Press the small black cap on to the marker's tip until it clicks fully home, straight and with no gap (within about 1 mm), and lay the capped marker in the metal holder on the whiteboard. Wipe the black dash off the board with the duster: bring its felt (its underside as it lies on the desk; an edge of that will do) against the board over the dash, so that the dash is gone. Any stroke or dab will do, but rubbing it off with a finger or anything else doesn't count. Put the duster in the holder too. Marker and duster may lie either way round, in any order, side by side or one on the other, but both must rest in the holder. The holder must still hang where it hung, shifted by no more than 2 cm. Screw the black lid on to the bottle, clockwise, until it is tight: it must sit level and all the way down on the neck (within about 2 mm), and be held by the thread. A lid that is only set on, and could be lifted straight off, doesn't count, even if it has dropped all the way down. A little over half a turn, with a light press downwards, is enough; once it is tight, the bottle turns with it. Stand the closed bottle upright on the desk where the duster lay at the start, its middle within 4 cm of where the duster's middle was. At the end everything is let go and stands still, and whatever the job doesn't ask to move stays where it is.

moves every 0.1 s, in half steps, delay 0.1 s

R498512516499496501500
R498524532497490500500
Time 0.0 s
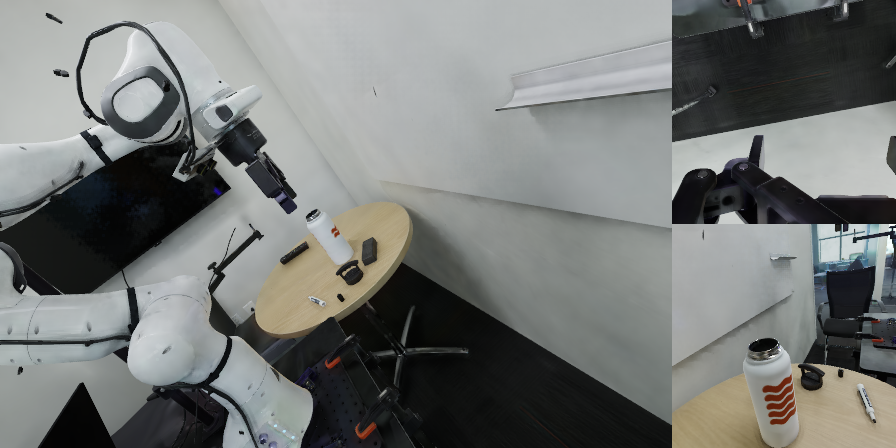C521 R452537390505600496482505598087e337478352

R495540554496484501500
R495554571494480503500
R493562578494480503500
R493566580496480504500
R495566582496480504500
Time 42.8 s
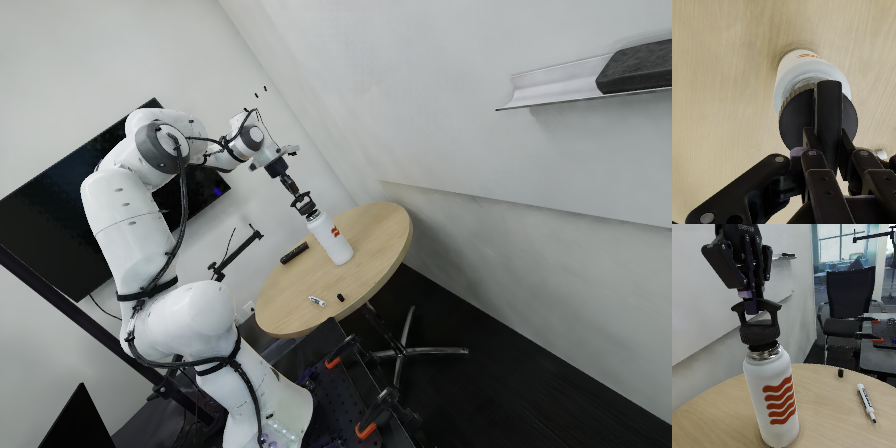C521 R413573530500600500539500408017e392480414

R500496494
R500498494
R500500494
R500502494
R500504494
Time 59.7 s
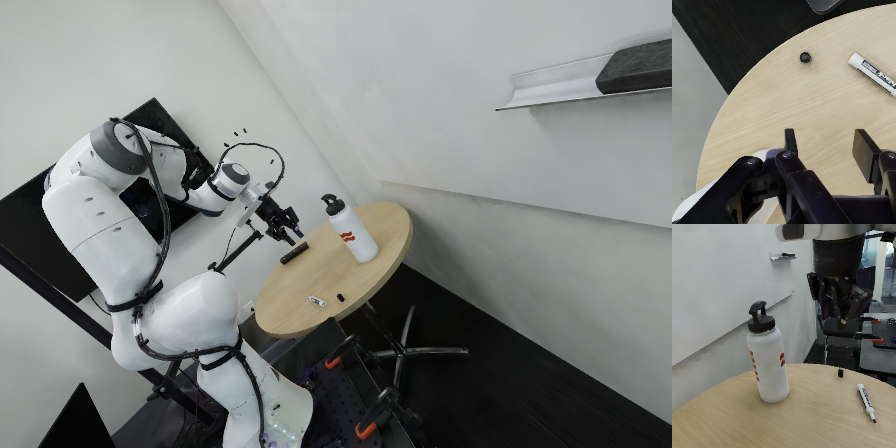C521 R401592489522593470406529519045e381473403

R484588480466454499500
R484588480466454499500
R485588481466454502500
R485586484466456502500
R486584488465456503500
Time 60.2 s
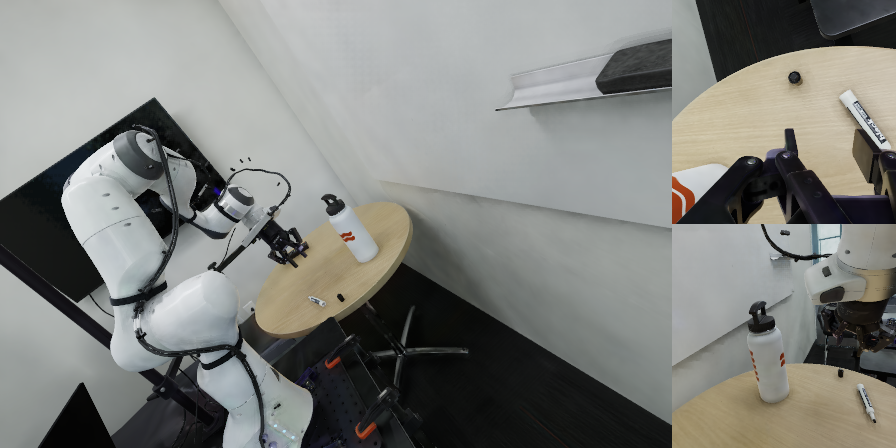C521 R394608484530587461404527488045e379478412

R486584491465456503500
R485582492465458503500
R489576494465462503500
R494562497470470500500
R500552503473472501500
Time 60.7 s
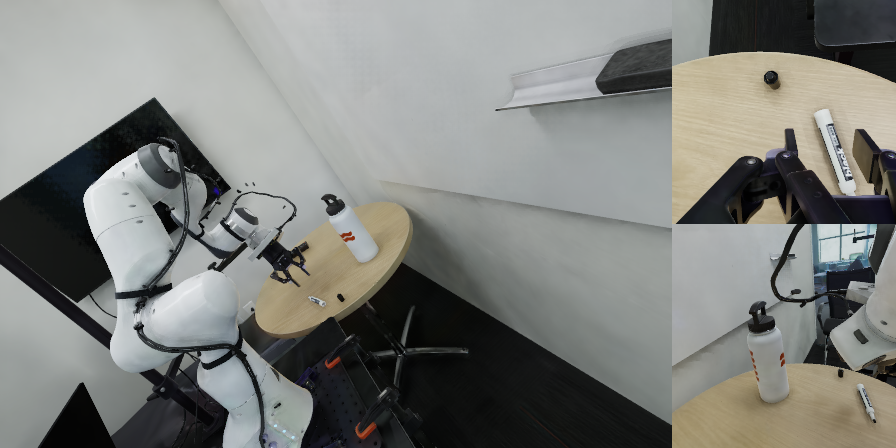C521 R387622479536581454410517461045e376486422

R504544504474474502500
R507536504476476501500
R508532503479480501500
R511522506484484498500
R514520506484484498500
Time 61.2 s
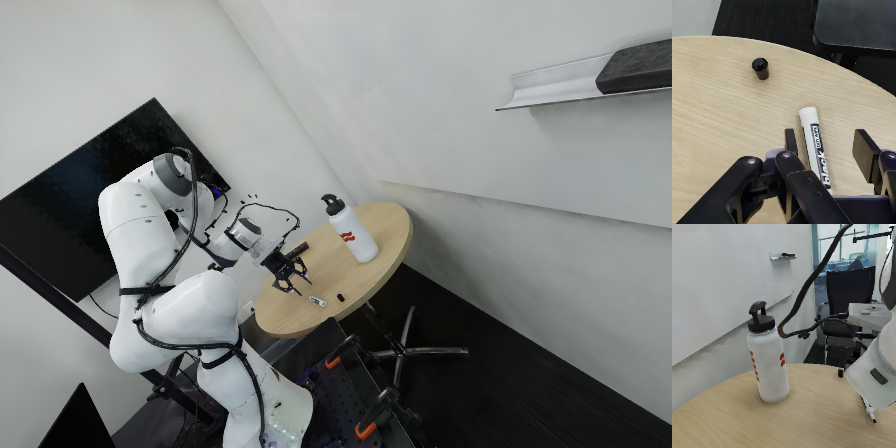C521 R384629478539577449415509448045e375493428

R514518506483484499500
R513520505480482499500
R511522503479482501500
R511524503480482499500
R514520506484486498500
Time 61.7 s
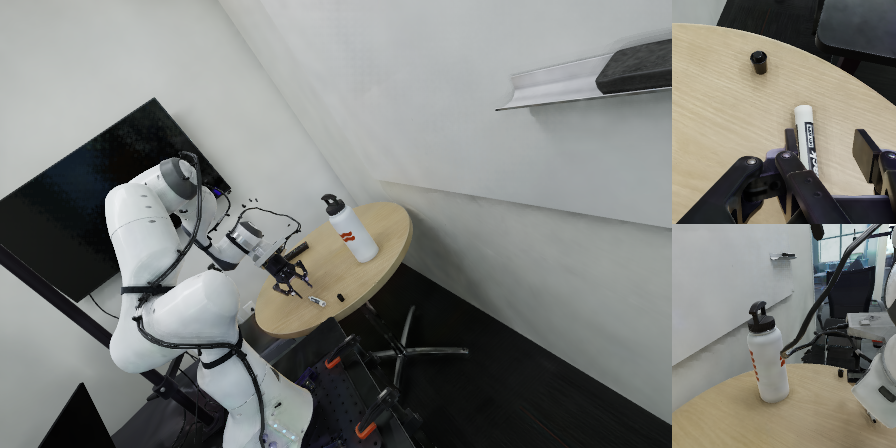C521 R383631477541574447419502441045e374496430

R515514508489490497500
R518510508493494496500
R518506508493494496500
R520504506495494494500
R520504506495496494500
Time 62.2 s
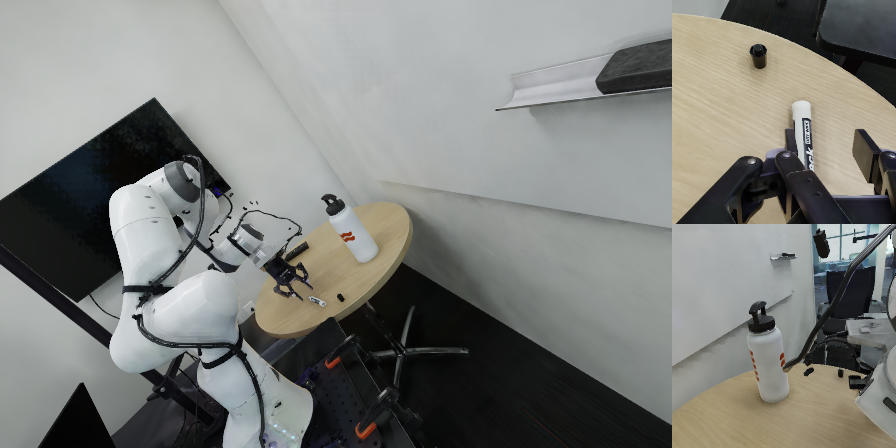C521 R383633477542573446421500438045e374498432

R515506505496496496500
R510508505
R507506502
R504502502
hold
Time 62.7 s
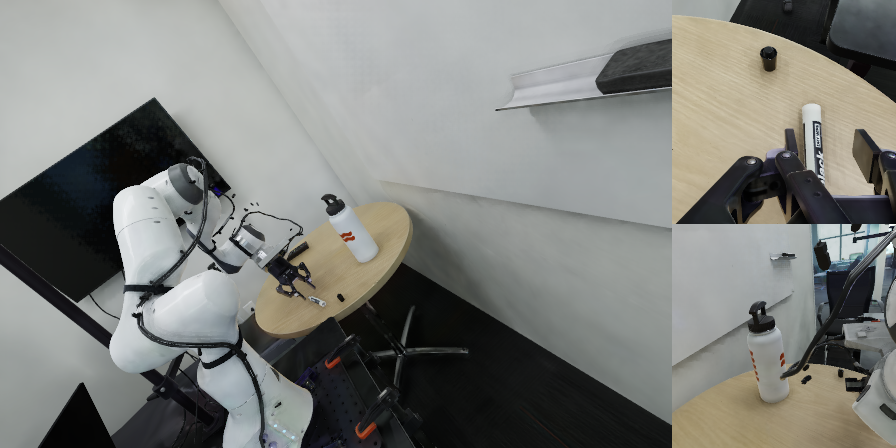C521 R385634478545571445423500437045e374500433

R503496500
R501496499
R501496499
R501496499
R501496499
R500496497
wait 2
R500512497
R501522499
R501532499
R501534499
R500538500
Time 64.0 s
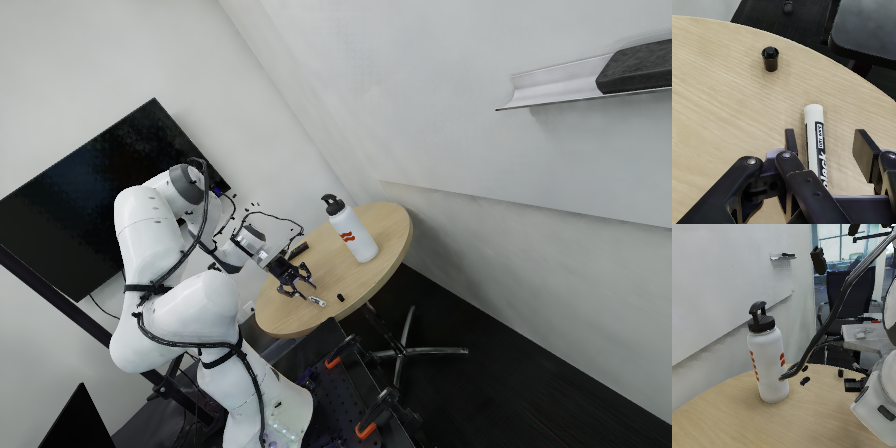C521 R385634478545570445422500437045e374501434

R498540504
R498540507
R500538508
R498538510
R498538510
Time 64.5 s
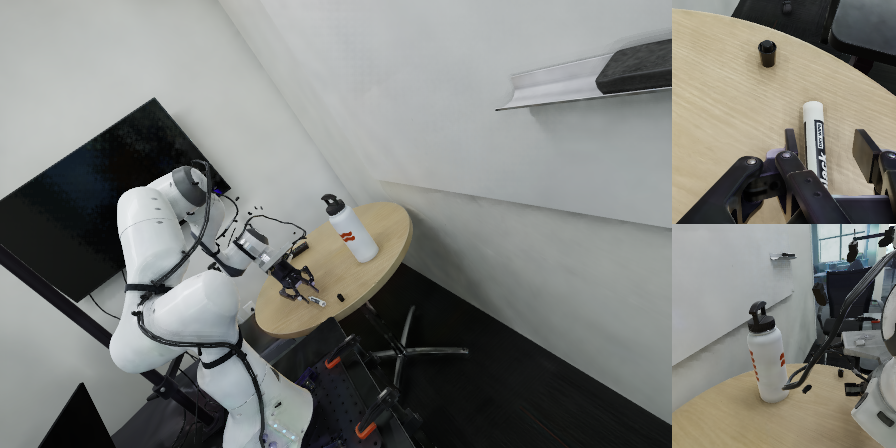C521 R386638477545570444423499437045e374503435

R497532511
R497528511
R498524513
R498522513
R498522510503502500460
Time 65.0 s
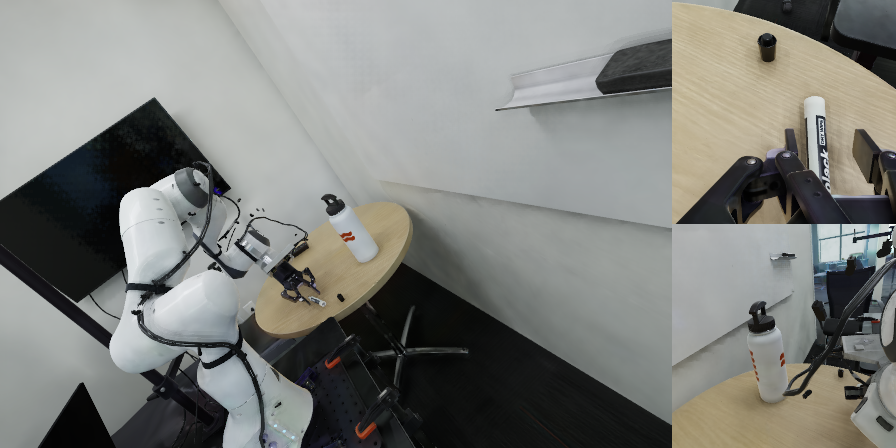C521 R386640477545570444423499436045e374504436

R498518507503502500460
R498514504501502499460
R500508503501502499467
R499502501501502499477
R499500501500502500484
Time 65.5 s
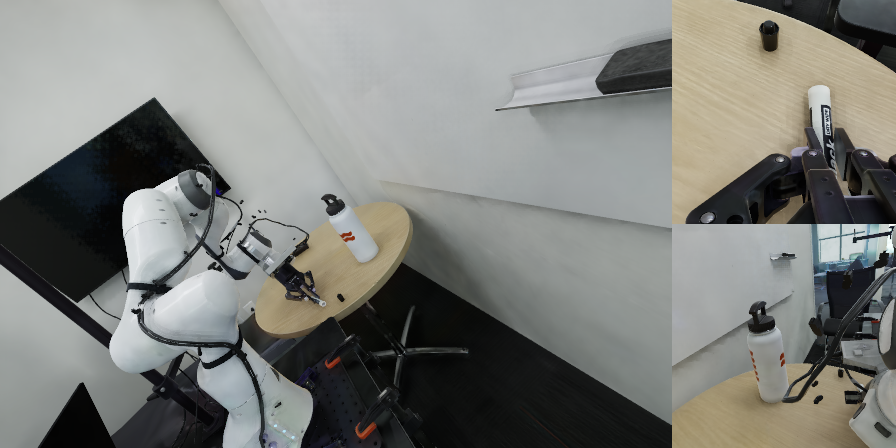C521 R385642478545570445422499437016e374506437

R500500500500500500484
R500500500500500500484
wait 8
R501472499
R501446499500500503490
R507436499504498516490
R516430496509496530490
R520436489511494544490
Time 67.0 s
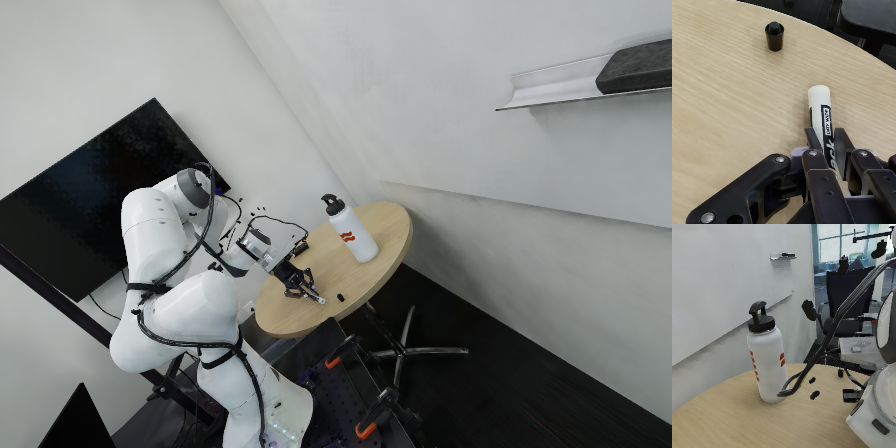C521 R386640481543572446423499437016e375504435

R525446480514494553490
R522454471515494557490
R518458469518492557490
R512460469519490556490
R508458471521488554490
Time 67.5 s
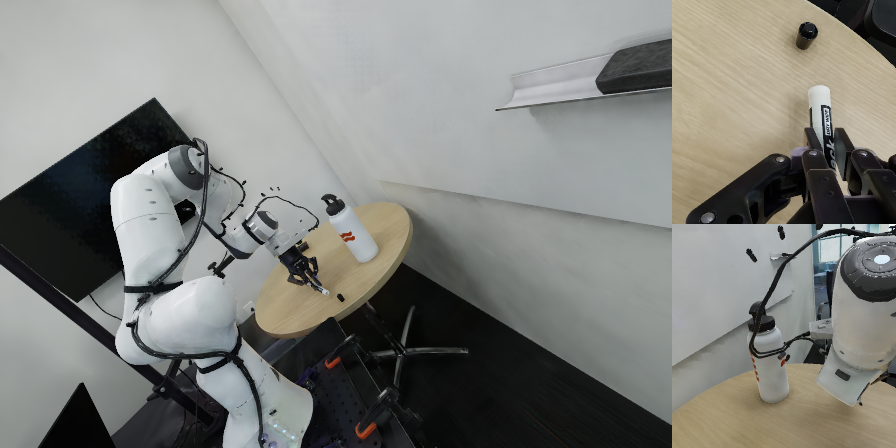C521 R393635483522587456428484433016e387492427

R507458472522488553490
R509458475525488553490
R511460476527488552490
R513460479530486549490
R515462481531486548490
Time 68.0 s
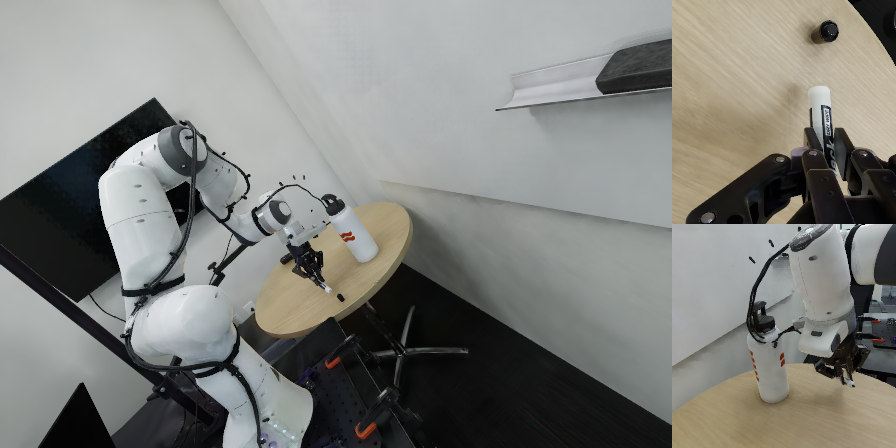C521 R397631482495595470440473425016e398484418

R513464482532486546490
R515466483534486545490
R517470486538486544490
R517474489540486542490
R519476491540488539490
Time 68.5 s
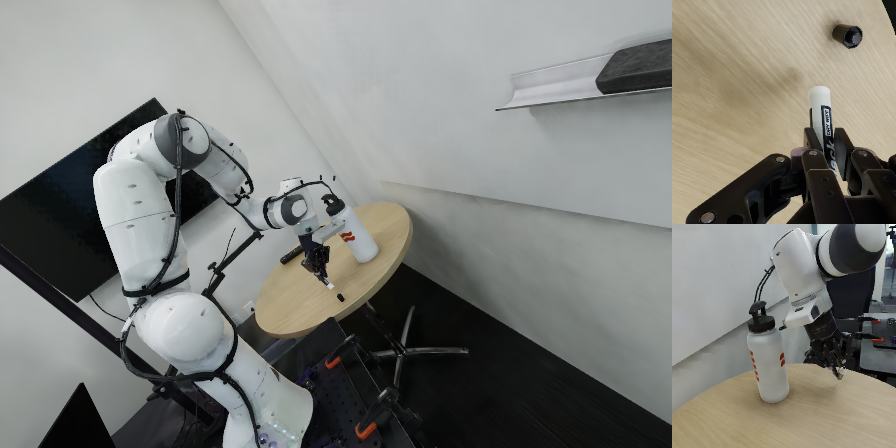C521 R402628482468594487454473416016e408481409

R520480492541488538490
R519484496543488537490
R518492499543490537490
R517496503543490537490
R515500505540492534490
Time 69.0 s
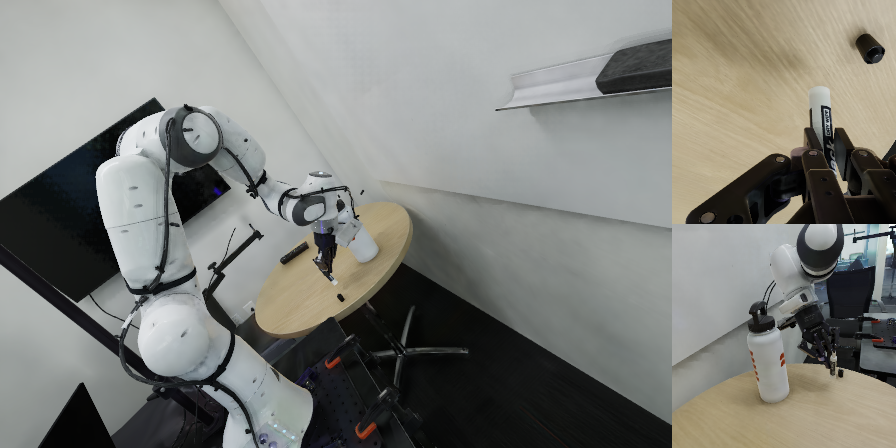C521 R409626481448585506464484408016e418482402

R514498506537492531490
R515498513530494526490
R516498518526496522490
R518500519521496516490
R516500520515498513490
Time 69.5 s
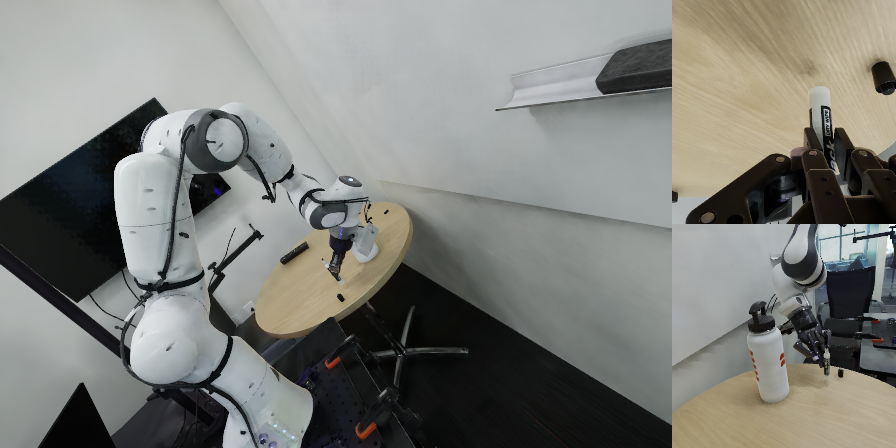C521 R415629480436575518469496405016e430488398

R508496517512498510490
R502496514508498509490
R497498508507496507490
R494502505505496506490
R494506503506496503490
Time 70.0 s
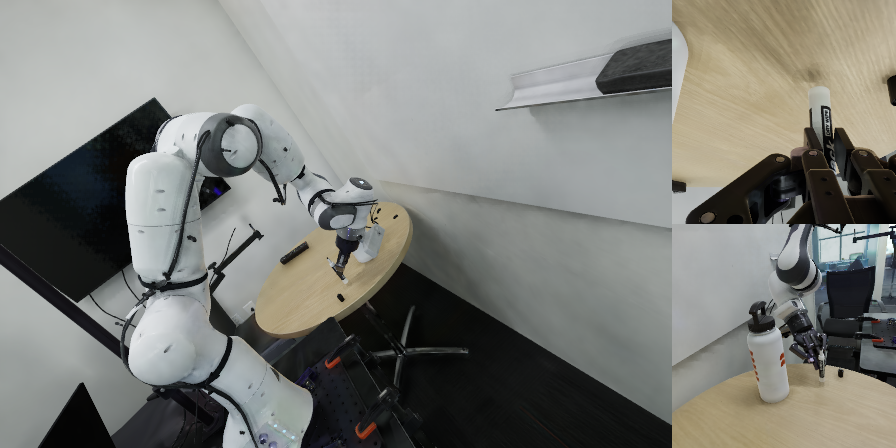C521 R417631482434572521468498405016e434492397

R496506501506496503490
R499508501
R501512501
R501512501
R501508501
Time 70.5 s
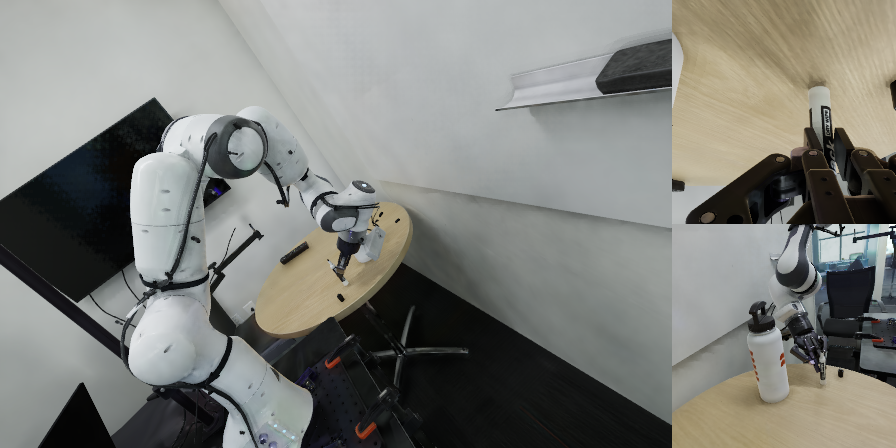C521 R416633482433571521469498405016e436493398

R501506501
hold
hold
hold
hold
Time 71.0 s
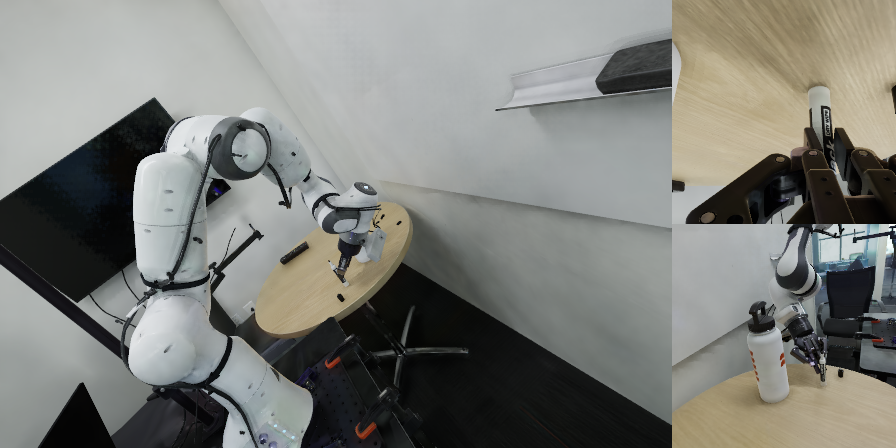C521 R416634482432570521469498405016e437494398

hold
hold
R497496503
R499496501
R499496501
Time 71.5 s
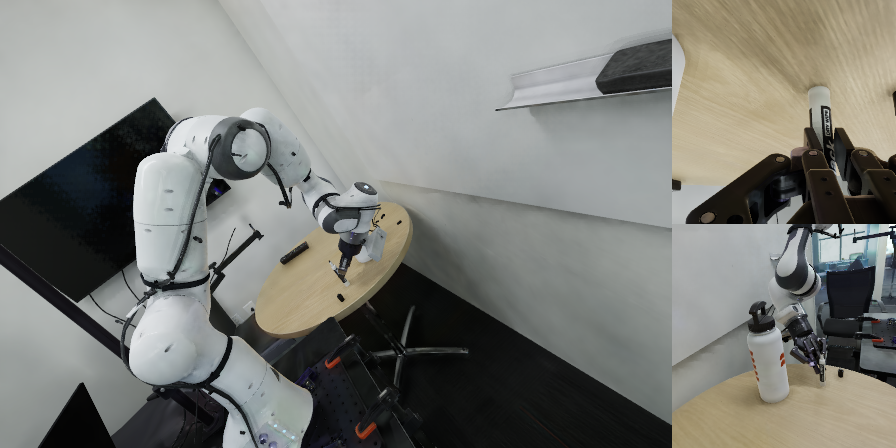C521 R416634482432571521471500404016e437495399

hold
R500496497
R500496497
R500496497
R500496497500500500531
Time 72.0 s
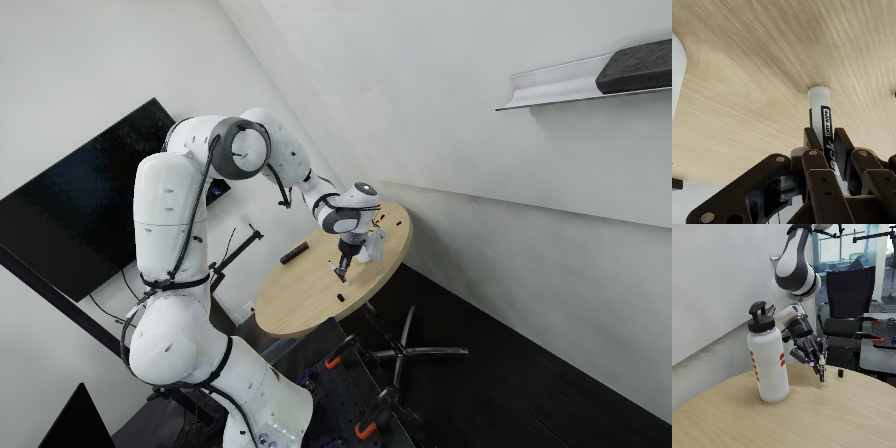C521 R416634482432570521470500405016e436495399

R500496497500500500531
R500496497500500500531
R500496497499500499522
R499498496499500501513
R497498497
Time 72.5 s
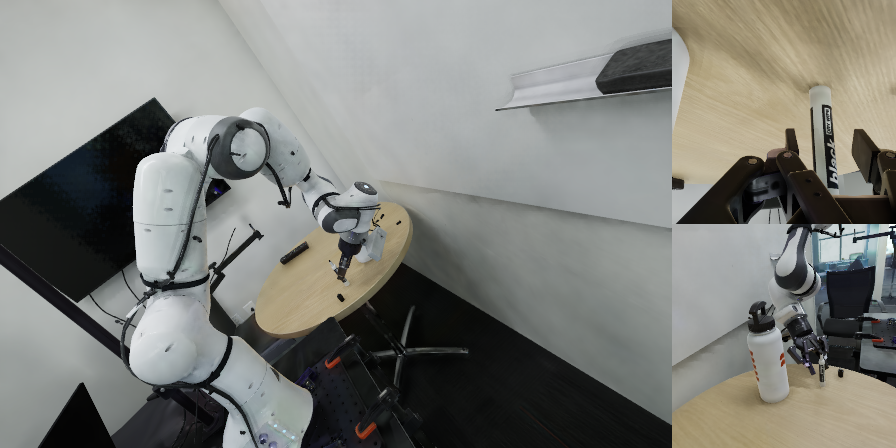C521 R417634483433571522470500405046e436494399

R496500496
R496500496
R496500496
hold
hold
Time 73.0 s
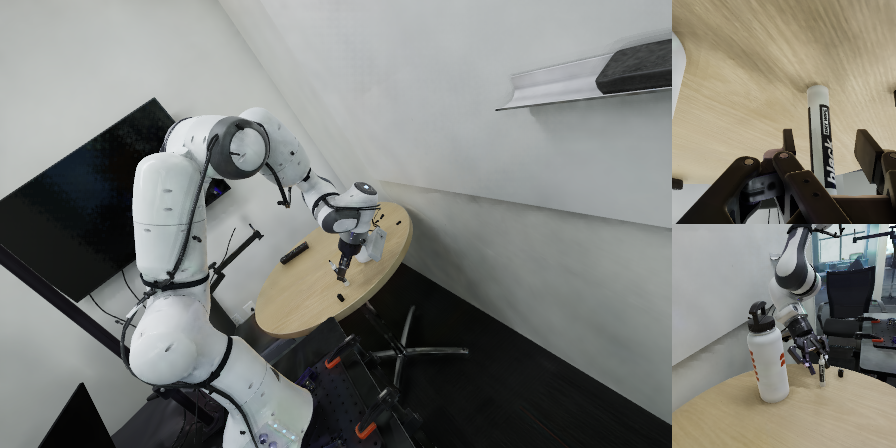C521 R416634482432570521470500405048e436494399

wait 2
R516498496
R529500492
R549498487
R563498485
R549502473
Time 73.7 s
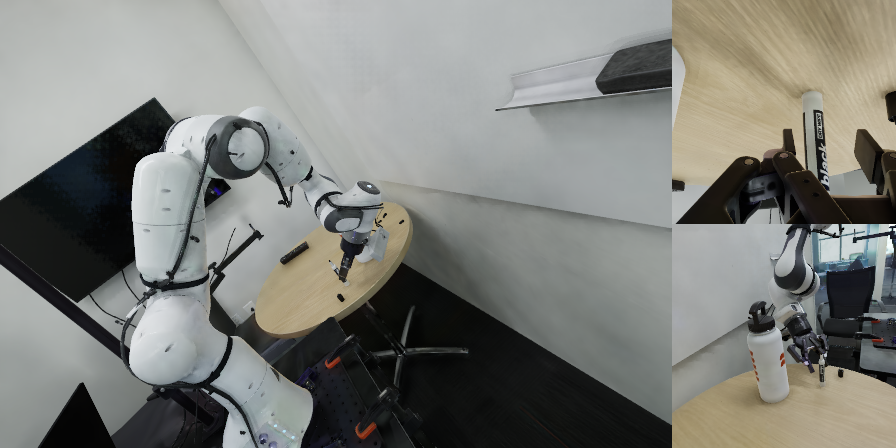C521 R419634480432570521469499405048e436494398

R528510460
R498518445501494499500
R475524433502494496500
R463526425502494496500
R463524431503494494500
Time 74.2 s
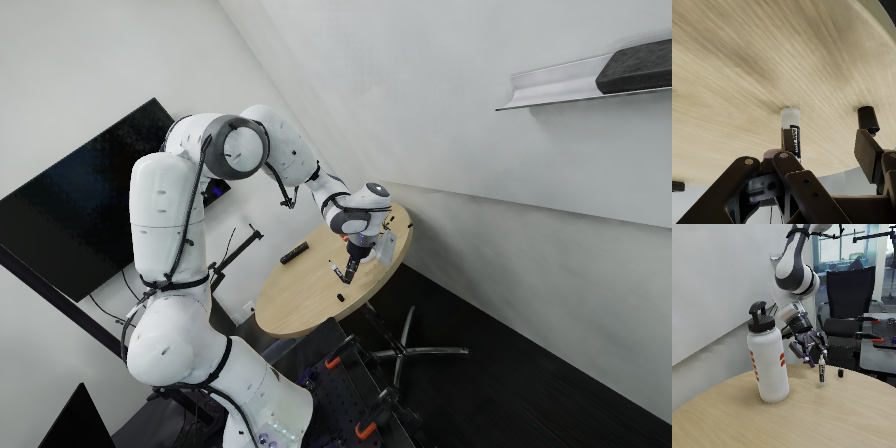C521 R422636473431569522468498405048e438494395

R472514450503496494500
R474510469503498494500
R474508484506500495500
R472510499506500495500
R472510505506500495500
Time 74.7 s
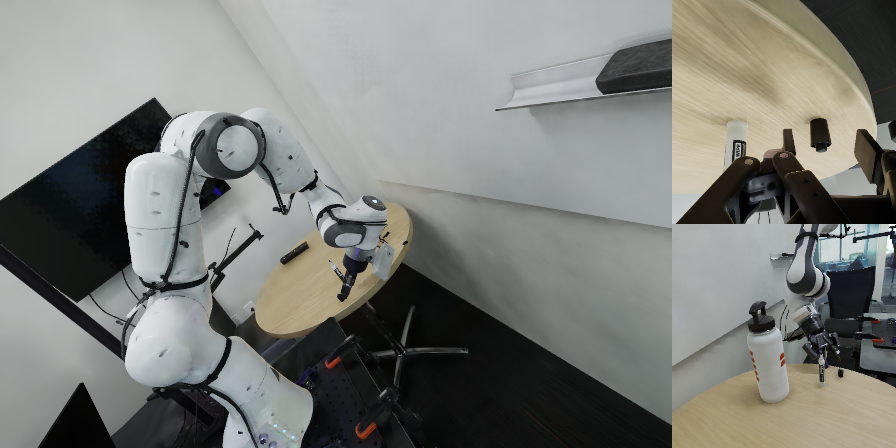C521 R416639464431570520469497405048e437492393

R481508509506498495500e515510486
R484508512506498497500e517512486
R485508514506500497500
R490510512
R488514514
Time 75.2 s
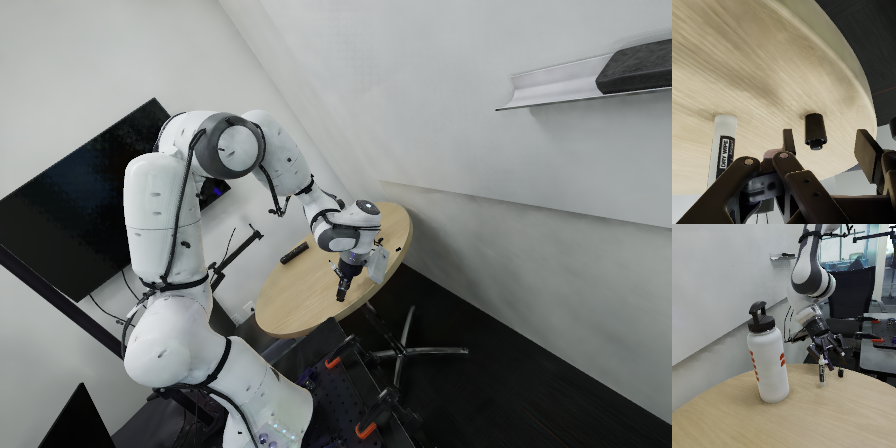C521 R412640463432570520470498405048e437492393

R487514518
R487514518
R488514519
R491514520
R492512518e526524490
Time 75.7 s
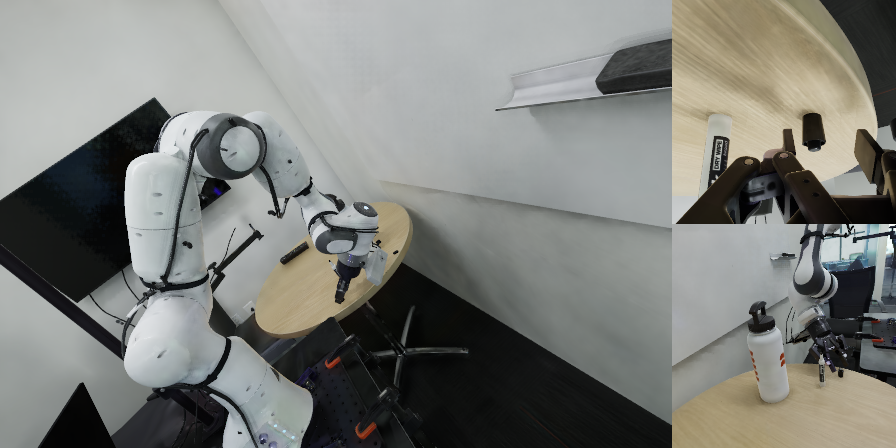C521 R410640463432571520470498405048e438492393

R494510520e526522490
R495510518
R498510516504500499460
R500510514503500497460
R500508511501500499460
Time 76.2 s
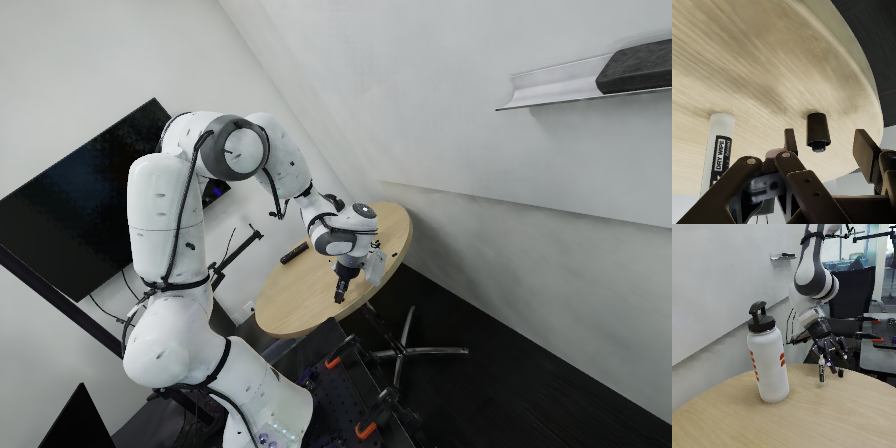C521 R410641464432571521470499405040e439493392

R500506508501500501465
R500504506501500501475
R503502506500500500483
R504502504500500500484
R504502504500500500484
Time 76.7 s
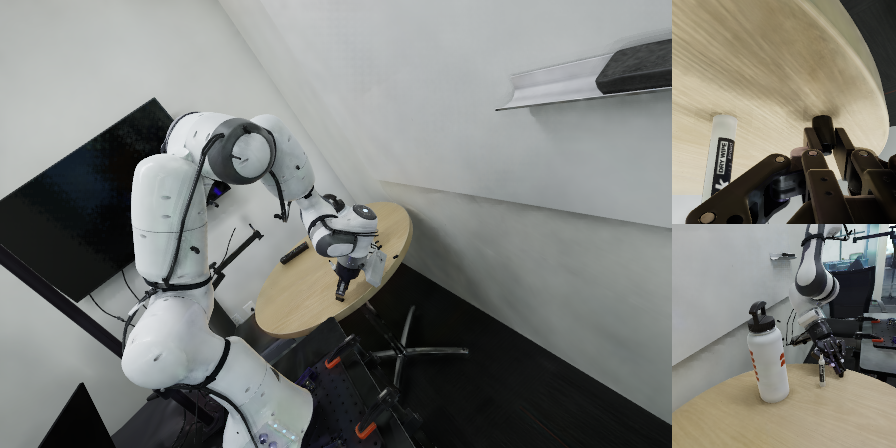C521 R409642465432570521469500405017e441495391

R503502503
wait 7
R500478500
R500454500
R500418497
R497384494
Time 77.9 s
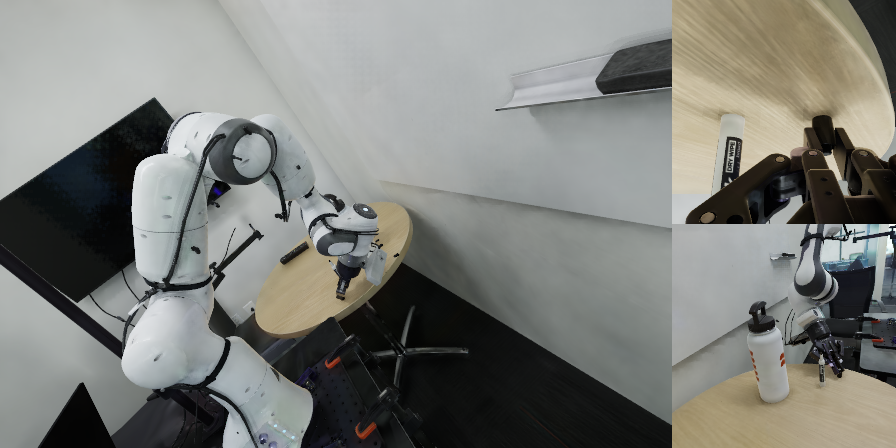C521 R410641467432570522469500405017e440494391

R498360489
R498350480
R494354473
R493360469495500494490
R496388484495502494490
